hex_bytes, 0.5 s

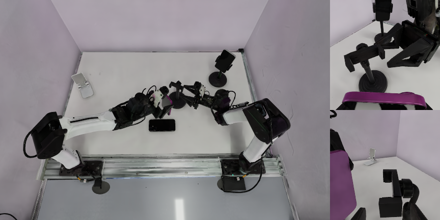R 85 763 482, -91 0 42, 42 -4 91, 52. L -1 739 422, 74 37 57, 58 8 -81, 72. Camera 948, -1 89 45, 100 1 0

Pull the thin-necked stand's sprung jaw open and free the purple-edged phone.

7E07D964D8287E680A73070FA987F1678A9C7CDACD
